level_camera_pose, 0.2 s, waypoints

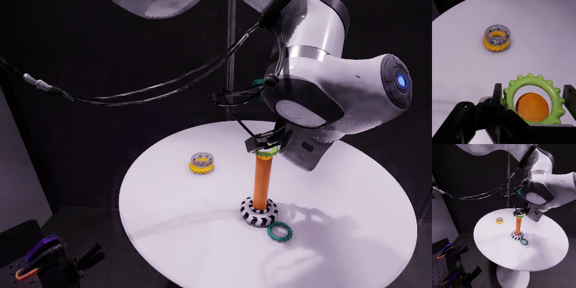R 112 308 549, -32 64 70, 91 1 41, 66. Camera 525, 0 48 87, 100 0 0
R528577387468564570591501541066

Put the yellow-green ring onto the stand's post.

R529580388469564570591500540050
